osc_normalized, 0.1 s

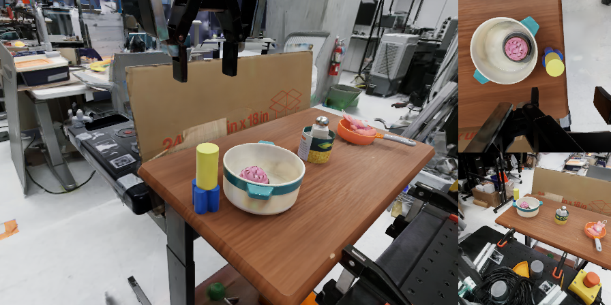R 529 257 199, 0 -2 -100, 2 100 -2, 62. Camera 268 428 264, 68 -55 -48, -60 -79 6

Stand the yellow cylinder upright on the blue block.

[0.000, 0.000, -0.004, 0.000, 0.000, 0.000, -0.41]
